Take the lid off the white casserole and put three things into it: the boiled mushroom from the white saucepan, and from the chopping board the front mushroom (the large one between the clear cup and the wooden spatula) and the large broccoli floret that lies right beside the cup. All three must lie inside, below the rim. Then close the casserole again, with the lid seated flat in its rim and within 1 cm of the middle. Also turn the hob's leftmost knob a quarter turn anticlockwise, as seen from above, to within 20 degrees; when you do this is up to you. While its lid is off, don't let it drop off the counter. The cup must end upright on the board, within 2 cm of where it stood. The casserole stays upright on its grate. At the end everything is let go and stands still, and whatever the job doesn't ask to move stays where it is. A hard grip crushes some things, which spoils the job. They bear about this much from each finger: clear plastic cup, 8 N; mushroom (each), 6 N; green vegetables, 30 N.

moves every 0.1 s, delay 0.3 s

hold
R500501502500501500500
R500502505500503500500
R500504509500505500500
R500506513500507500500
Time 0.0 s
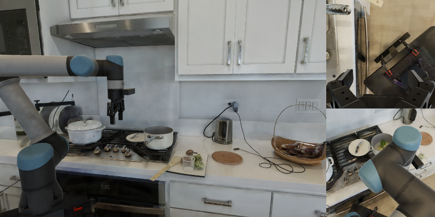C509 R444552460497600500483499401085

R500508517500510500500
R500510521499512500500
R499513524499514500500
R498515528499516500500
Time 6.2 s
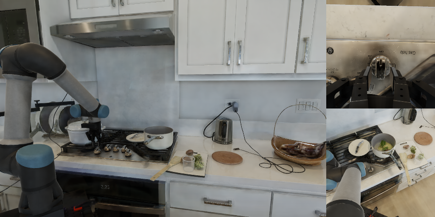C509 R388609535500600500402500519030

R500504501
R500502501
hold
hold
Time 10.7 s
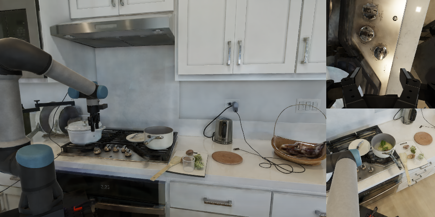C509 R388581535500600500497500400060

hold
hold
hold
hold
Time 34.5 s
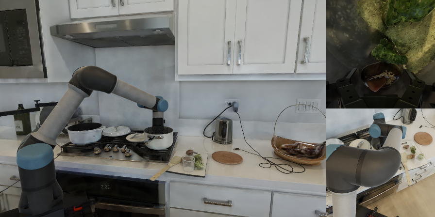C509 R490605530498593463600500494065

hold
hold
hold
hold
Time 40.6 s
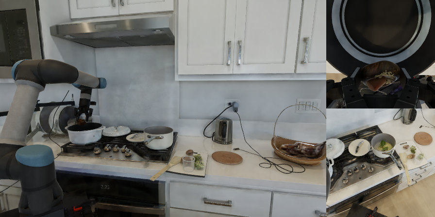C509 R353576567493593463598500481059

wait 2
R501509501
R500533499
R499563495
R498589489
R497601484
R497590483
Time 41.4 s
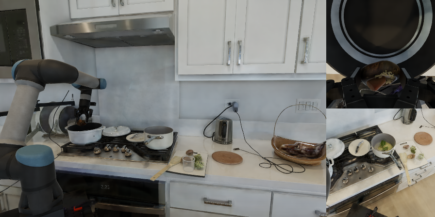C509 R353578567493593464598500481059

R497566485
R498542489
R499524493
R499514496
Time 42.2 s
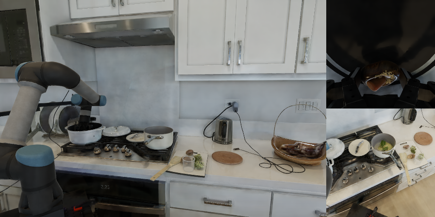C509 R352606562493593464598500481059

hold
R500498501
R500497501
R501497501
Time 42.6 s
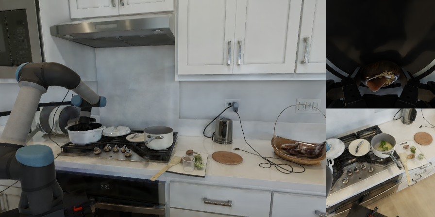C509 R352607562493593463598500481059

R501498501
R501498501
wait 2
R500499500500500500510
R500499500500500500510
R500499500500500500510
R500499500500500500510
hold
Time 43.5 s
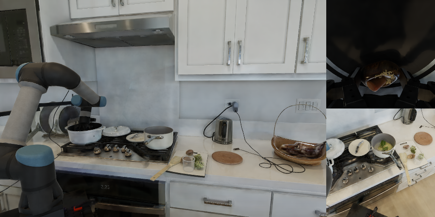C509 R352607562493593463598500481059

hold
hold
hold
hold
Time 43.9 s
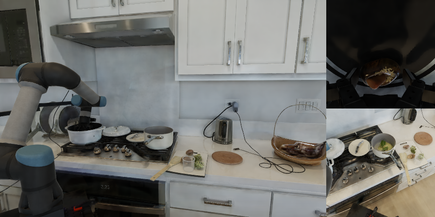C509 R352607562493593463598500481069

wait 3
R500495500
R500490500
R501474503
R502458506
R502445509
R503436511
R503438511
R503442511
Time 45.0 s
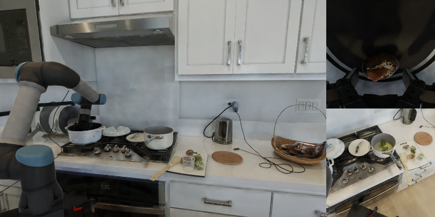C509 R352601562493593463598500481069

R502452509
R502462507
R501473505
R501482503
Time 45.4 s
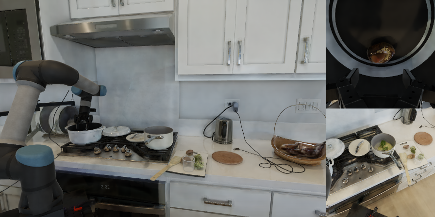C509 R352587565493593463598500481069

R501489502
R501494501
R501497500
hold
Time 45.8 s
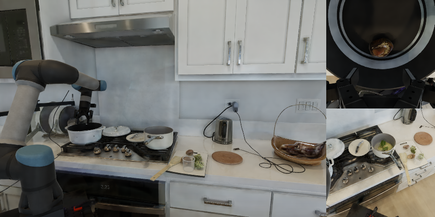C509 R352579567493593463598500481069

hold
hold
hold
R504500501
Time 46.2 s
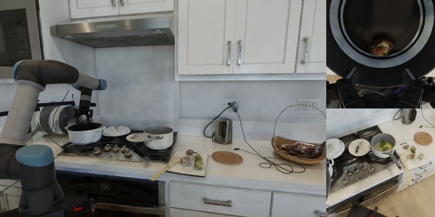C509 R353578567493593463598500481069

R515501504501499501500
R532502508502499503500
R554503511504498504500
R578504514506497505500
R602505514508496506500
R624506511510494507500
R602505507508495505500
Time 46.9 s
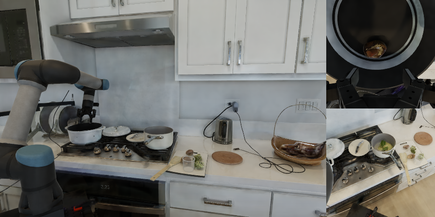C509 R360578568492593464598502482069

R616505501509494505500
R631505493510494504500
R607505492508495503500
R626505483510494503500
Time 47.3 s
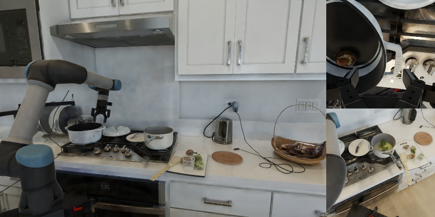C509 R385579572488595471599508487069

R642505472511493502500
R616504474509494502500
R634504461510493501500
R598504468507495500500
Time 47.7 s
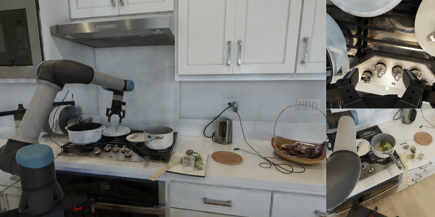C509 R414580571487597478599512492069

R617504454509494499500
R633504438509493498500
R609503446508494498500
R622503430508493497500
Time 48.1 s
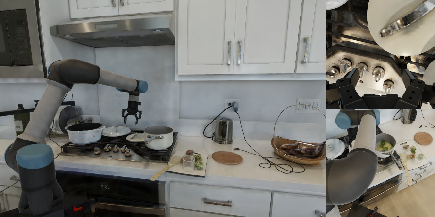C509 R444580564486598485599513498069

R588503446506495498500
R600503431506494497500
R608503416506493496500
R587502429505494496500
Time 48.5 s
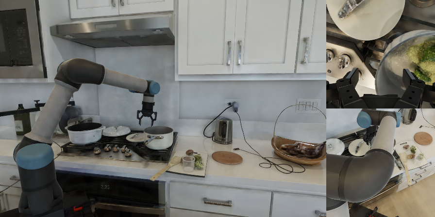C509 R473580551489599491599512505069

R592502416505494496500
R591502408504494495500
R570502426503495496500
R569502420503495495500
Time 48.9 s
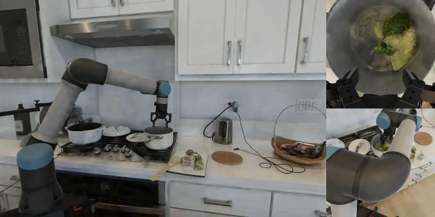C509 R497580534492600496599508510069

R563502420502495495500
R559502420502495496500
R551502428501495496500
R538502444501496497500
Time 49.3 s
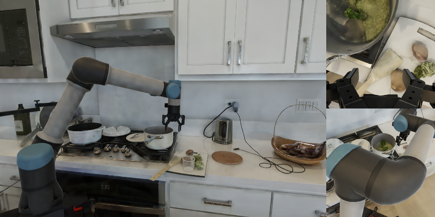C509 R516580515496600498599504515069

R524502463500498498500
R513503478
R506503489
R502503495
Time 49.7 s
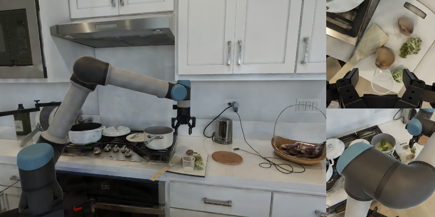C509 R529580498500600500598500519069

R500504498
R499504499
R499503500
R499503500
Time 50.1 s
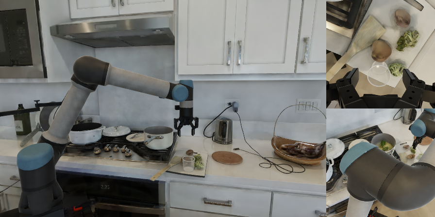C509 R531580494501600500598500519069

hold
hold
hold
hold
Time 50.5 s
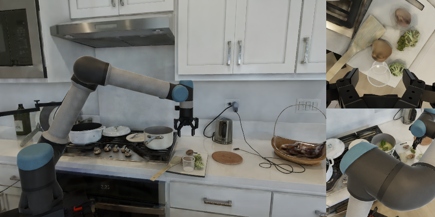C509 R531581494500600499598500519069

hold
R502525503500498500500
R503569506500495500500
R502592508500494500500
R501581507500495500500
R499559505500496500500
R499534504
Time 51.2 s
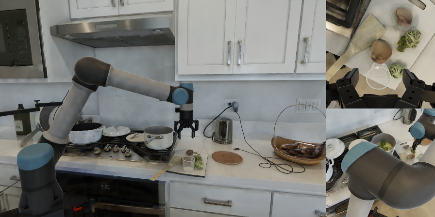C509 R532587494500600499598500520069

R499518502
R499509502
R499504502
R499502501
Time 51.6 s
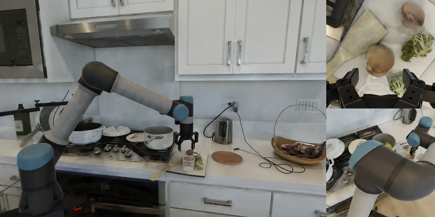C509 R532602495501600500597500524069

hold
hold
hold
hold
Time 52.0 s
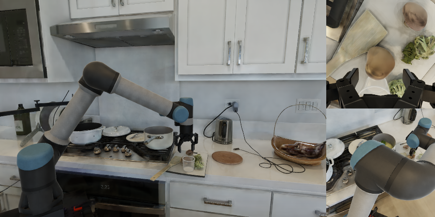C509 R532604495501600499597500525069

R500505500
R500511501
R500517501
R500515501
R500518501
R500519501
R500521500
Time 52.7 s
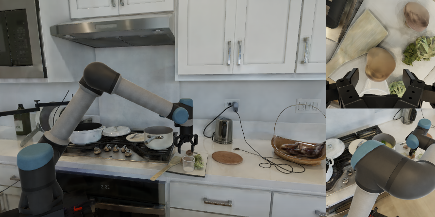C509 R532606496500600499597500525069

R500518500
R500519500
R500520500
R500522500
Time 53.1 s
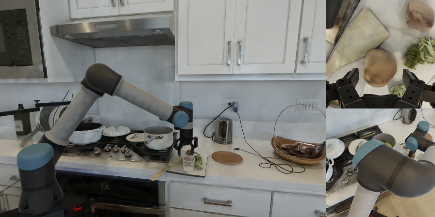C509 R532611496500600499597500525069

R500518500
R500513500
R500507500
R500504500
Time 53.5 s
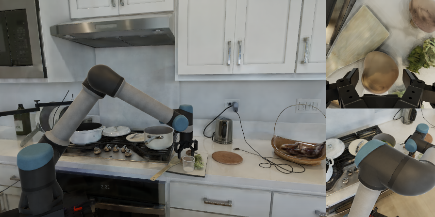C509 R532615496500600499597500525069

hold
R500500500500500500490
R500499500500500500490
R500498500500500500490
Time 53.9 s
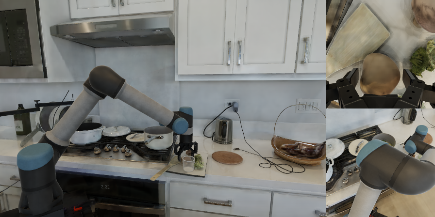C509 R532618496500600499597500525069

hold
hold
hold
hold
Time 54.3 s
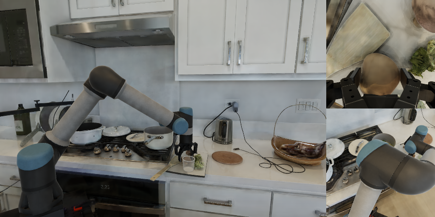C509 R532618496500600499597500525060

hold
R501498500
R501498500
R501498500
R501498500
R501494500
R501491500
R500472505
R498455510
R498439512
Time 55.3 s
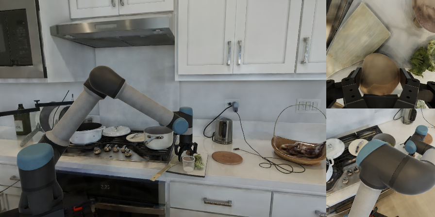C509 R531618496500600499597500525058

R498428511
R498422510
R498419508
R498424507
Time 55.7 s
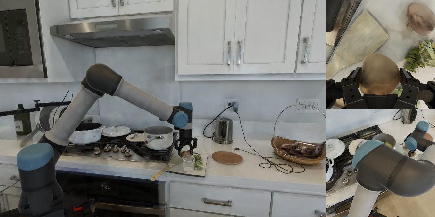C509 R531609498500600499597500525058

R498430506
R498444505
R498455504
R499469502
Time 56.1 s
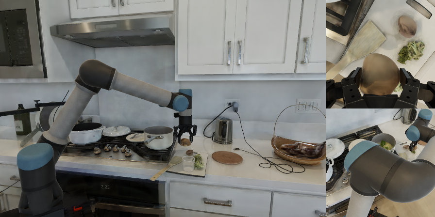C509 R531590500500600499597500525058

R499479502
R500487501
R500493501
R500496500
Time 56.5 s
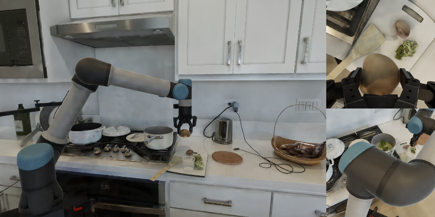C509 R531578501500600499597500525058

hold
hold
hold
hold
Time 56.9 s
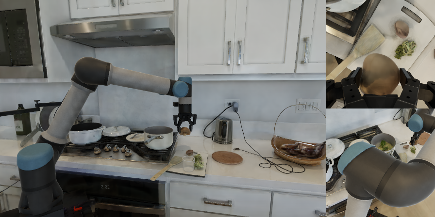C509 R530576501500600499597500525058

hold
R497501506
R486501523500499500500
R470501549500498500500
R447500579500496500500
R421501608500495500500
R430501592500496500500
R408502608500495500500
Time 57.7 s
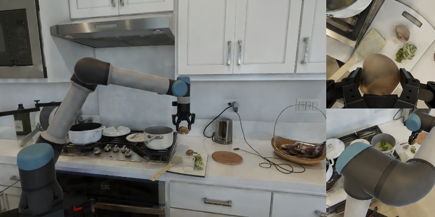C509 R528576506500600500597500525058

R428502579500496500500
R400502597500495501500
R421502573500496501500
R387502592500495501500
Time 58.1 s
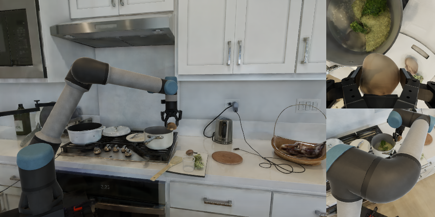C509 R510575529501600500596500529058

R410502570500496500500
R373503585500495500500
R399503564500496500500
R362503575500495500500
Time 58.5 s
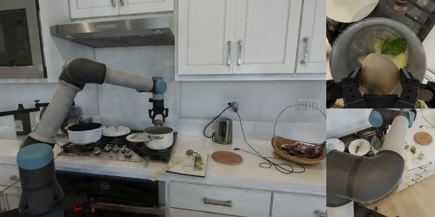C509 R488575550500600500595500532058

R392502555500496500500
R356502562500494500500
R387502545500495500500
R354502547500494500500
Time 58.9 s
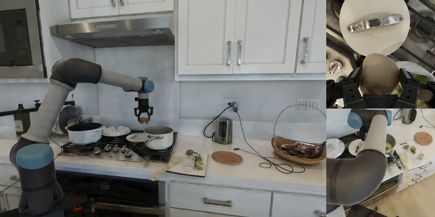C509 R457575570500600500593500536058

R386502533500496500500
R356503532500495500500
R389503522500496500500
R364503518500495500500
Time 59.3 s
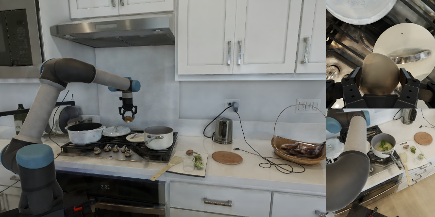C509 R430575580501600500592499540058

R396502511499496500500
R376502507499495500500
R366502501499495500500
R392502498500496500500
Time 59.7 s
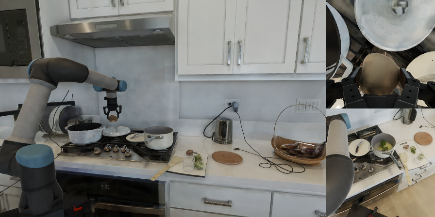C509 R400575587501600500590499543058

R392503493500496500500
R405503490500497500500
R423503490
R446502492
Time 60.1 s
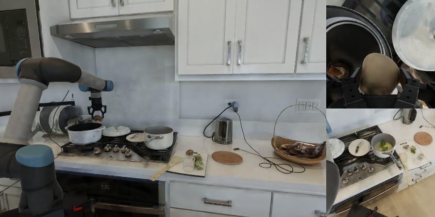C509 R371575588501600500588499547058

R467502494
R483502496
R492502498
R496503498
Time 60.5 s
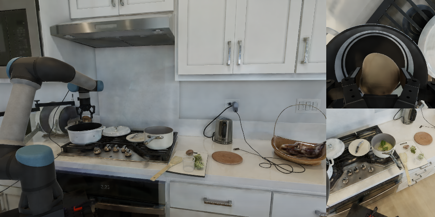C509 R352575586501600500588499548058

R498503499
R499503499
R500502499
hold
